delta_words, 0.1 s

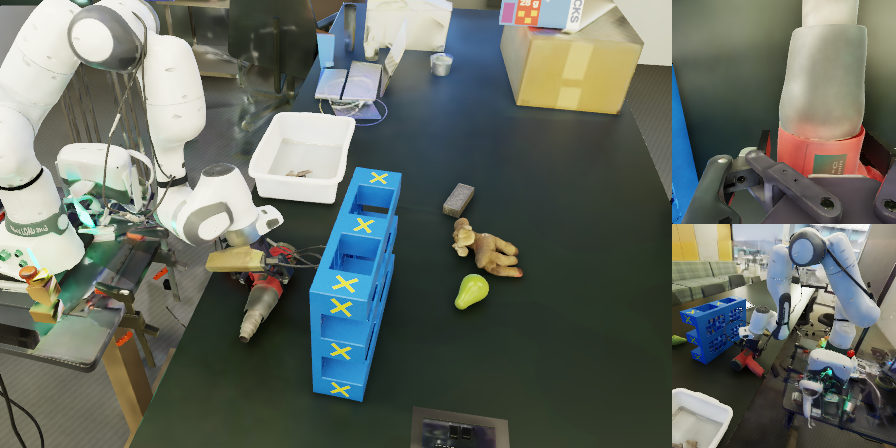R -159 1035 1007, 25 97 -6, -93 25 25, 89. Camera 1062, 0 64 77, 100 0 0

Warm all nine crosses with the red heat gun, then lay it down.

R away 1 tipaway 0 close 40
